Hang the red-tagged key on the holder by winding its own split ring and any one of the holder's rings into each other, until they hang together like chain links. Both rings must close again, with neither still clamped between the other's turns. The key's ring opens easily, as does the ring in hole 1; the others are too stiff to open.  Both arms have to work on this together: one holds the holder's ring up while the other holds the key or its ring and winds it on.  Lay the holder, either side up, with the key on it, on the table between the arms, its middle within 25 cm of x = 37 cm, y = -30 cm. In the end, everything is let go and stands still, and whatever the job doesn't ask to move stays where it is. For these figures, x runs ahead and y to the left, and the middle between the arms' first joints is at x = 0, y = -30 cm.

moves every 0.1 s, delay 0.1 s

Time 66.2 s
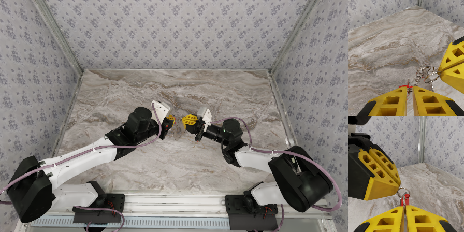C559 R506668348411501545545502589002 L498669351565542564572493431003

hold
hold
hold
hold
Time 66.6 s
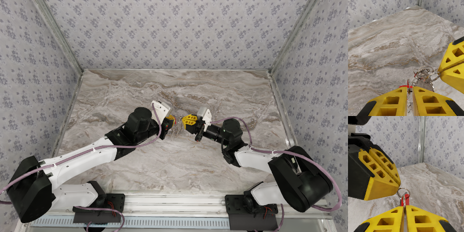C559 R506668348411501545545502589002 L498669351565542564572493431003

hold
hold
hold
hold
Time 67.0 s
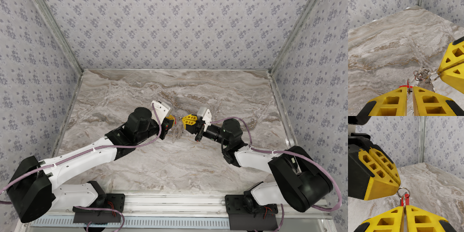C559 R506668348411501545545502589002 L498669351565542564572493431003

hold
hold
hold
hold
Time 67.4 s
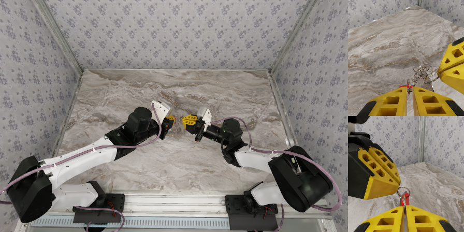C559 R506668348411502545545502589002 L498669351565542564572493431003

hold
hold
hold
hold
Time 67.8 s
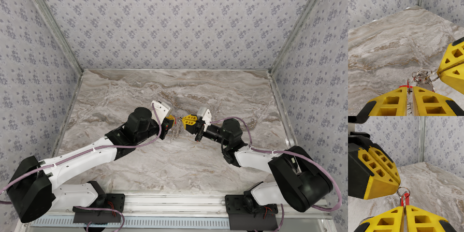C559 R506668348411502545545502589002 L498669351565542564572493431003

hold
hold
hold
hold
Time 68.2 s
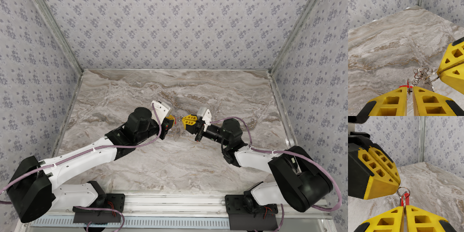C559 R506668348411502545545502589002 L498669351565542564572493431003

hold
hold
hold
hold
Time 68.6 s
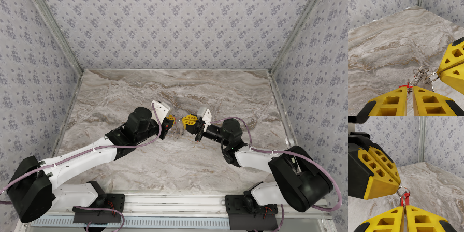C559 R506668348411502545545502589002 L498669351565542564572493431003

hold
hold
hold
hold
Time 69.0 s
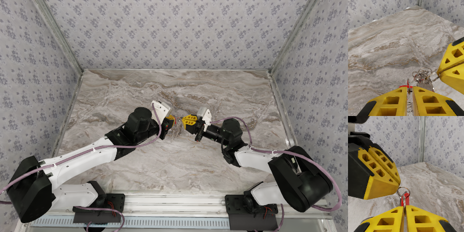C559 R506668348411502545545502589002 L498669351565542564572493431003

hold
hold
hold
hold
